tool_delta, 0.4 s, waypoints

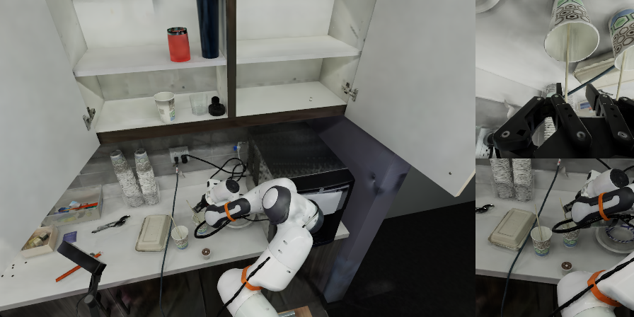R -213 1042 952, -56 75 35, -53 0 -85, 40. Camera 1235, 0 60 80, 100 0 0

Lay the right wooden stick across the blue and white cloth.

R499497561503500504501
